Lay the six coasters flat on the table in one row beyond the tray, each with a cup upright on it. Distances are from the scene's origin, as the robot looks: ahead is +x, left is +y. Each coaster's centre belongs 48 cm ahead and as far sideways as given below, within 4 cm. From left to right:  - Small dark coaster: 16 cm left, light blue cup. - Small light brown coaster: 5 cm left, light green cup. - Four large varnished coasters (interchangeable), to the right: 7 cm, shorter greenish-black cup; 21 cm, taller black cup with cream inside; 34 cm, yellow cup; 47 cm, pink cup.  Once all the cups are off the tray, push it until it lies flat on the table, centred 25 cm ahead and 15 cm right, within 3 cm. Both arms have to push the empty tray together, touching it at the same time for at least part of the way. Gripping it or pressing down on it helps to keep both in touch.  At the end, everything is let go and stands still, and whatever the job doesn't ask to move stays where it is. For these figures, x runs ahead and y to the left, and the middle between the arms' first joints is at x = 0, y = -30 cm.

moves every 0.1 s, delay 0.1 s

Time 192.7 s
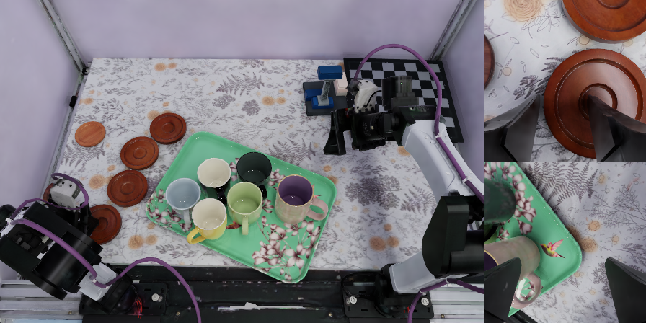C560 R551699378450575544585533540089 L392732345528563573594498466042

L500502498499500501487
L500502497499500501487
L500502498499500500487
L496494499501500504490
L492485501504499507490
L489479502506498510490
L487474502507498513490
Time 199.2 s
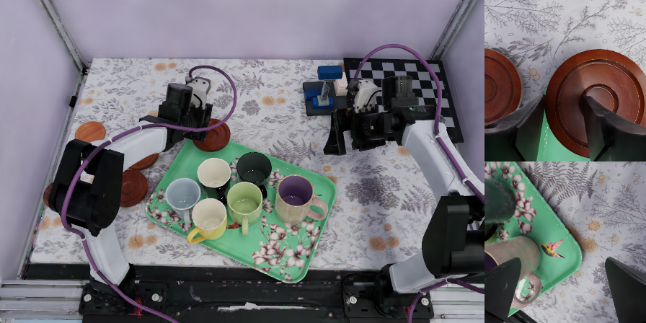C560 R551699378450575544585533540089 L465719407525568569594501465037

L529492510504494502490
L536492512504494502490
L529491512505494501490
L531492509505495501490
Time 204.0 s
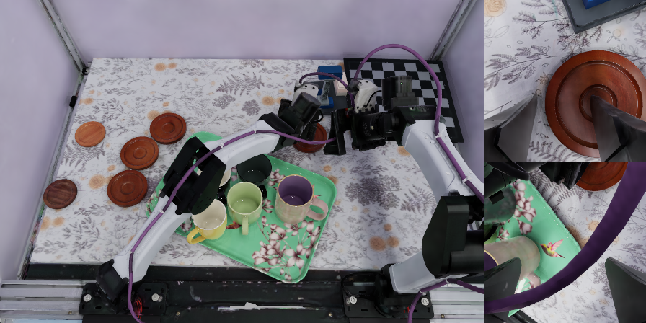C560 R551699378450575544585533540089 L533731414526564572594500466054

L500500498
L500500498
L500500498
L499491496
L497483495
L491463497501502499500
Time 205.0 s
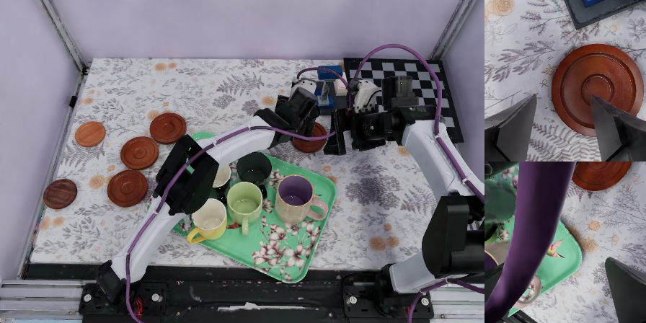C560 R551699378450575544585533540089 L529724411528565570593499464055

L463475501
L466484501500502501500
L467488498500503501500
L459487495499504501500
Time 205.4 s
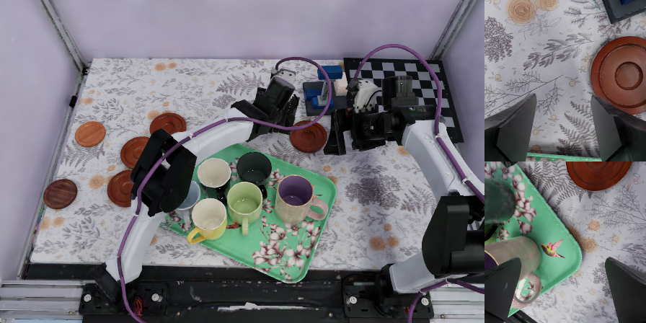C560 R551699378450575544585533540089 L516719411526568569594499465055

L467480500
L466475504502502498500
L467477504503503498500
L460484498501503500500
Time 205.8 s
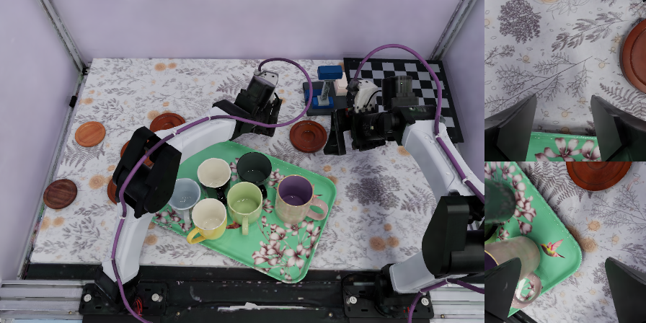C560 R551699378450575544585533540089 L504719409525571566594500465055

L454486498500503501500
L453485499
L454485498501503500500
L469486498502504499500
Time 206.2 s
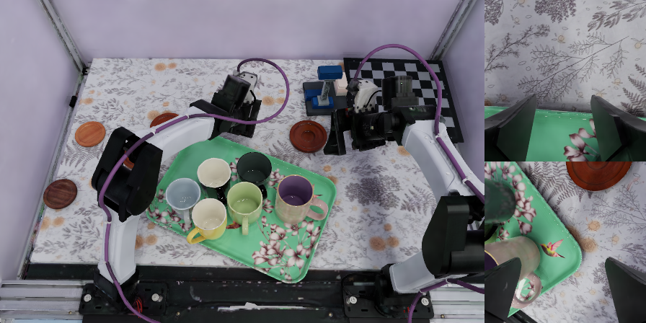C560 R551699378450575544585533540089 L489719408523574564594500466055

L471487497501504499500
L469489494501504500500
L461491490500504500500
L468489494501503500500
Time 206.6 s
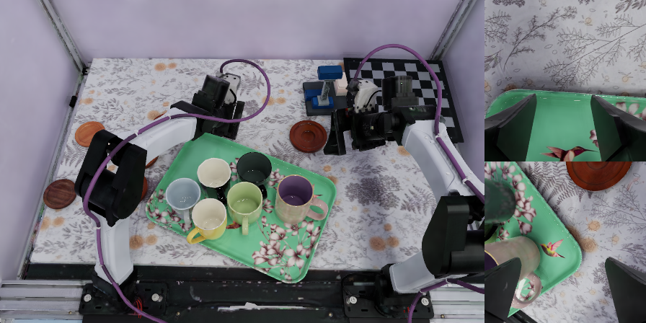C560 R551699378450575544585533540089 L479719406524575561594499465055

L468488494502503500500
L468490491501504500500
L461494485499504501500
L468492491500503500500
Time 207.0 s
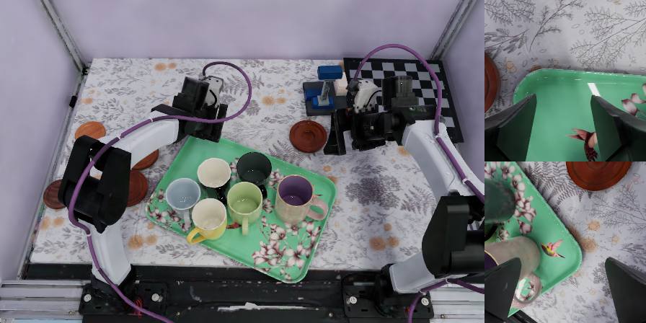C560 R551699378450575544585533540089 L468719403523576560594499465055

L468491489500503501500
L469494484499505501500
L462498478497505501500
L468497483498504501500
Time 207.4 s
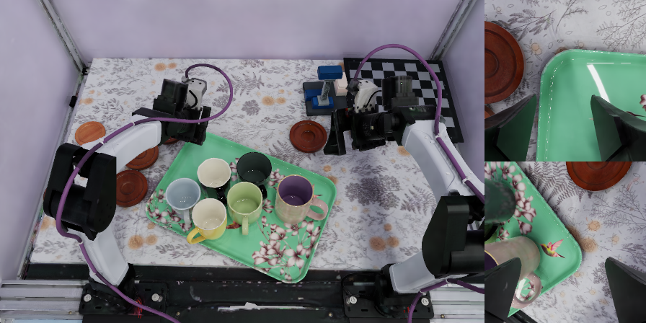C560 R551699378450575544585533540089 L458718400523577560594499465055

L469497482498504501500
L471498479498505501500
L464500473497504501500
L470498479497503501500
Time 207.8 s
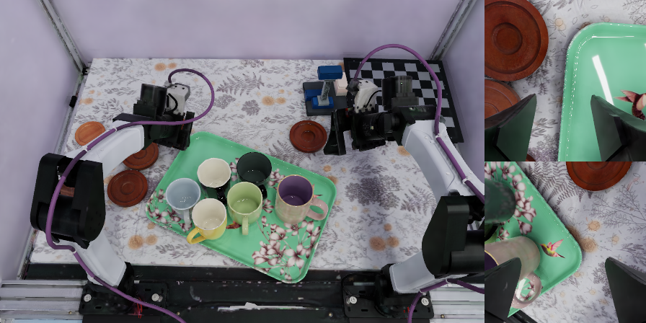C560 R551699378450575544585533540089 L445718395522579558594500465055

L471497479498503501500
L473498477497505501500
L466502470496504501500
L471500476497503500500
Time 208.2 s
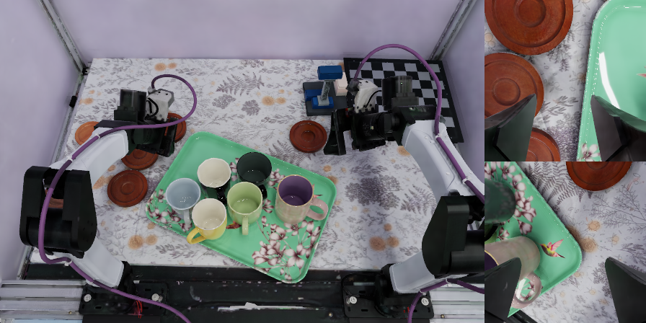C560 R551699378450575544585533540089 L437718390521580557594500465055

L472500477497504500500
L474501476497505500500
L467503472496505500500
L461503469497503500500
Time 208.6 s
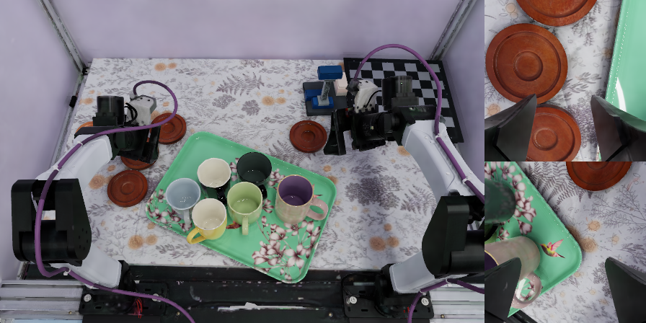C560 R551699378450575544585533540089 L426718385519581555594500467055

L464503470497504500500
L470503472498505500500
L483503479498506499500
L488505481499506499500
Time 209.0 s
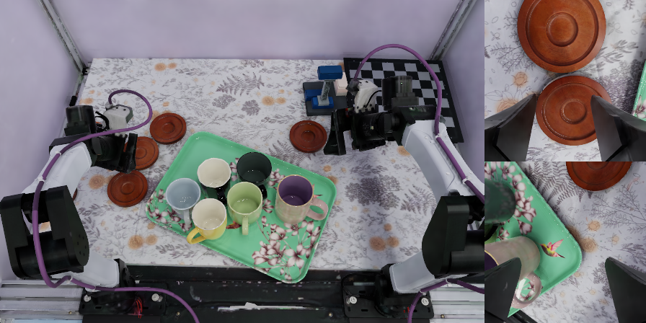C560 R551699378450575544585533540089 L413719378517582555595501469055

L490505484499505498500
L489506483499504498500
L489504486500503498500
L494503488500504498500
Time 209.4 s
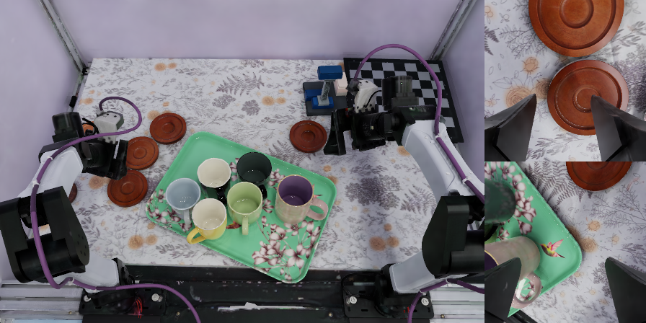C560 R551699378450575544585533540089 L407720375517583554595501469055

L499505490500504498500
L502506492500504498500
L503508492499504498500
L502508495500503498500
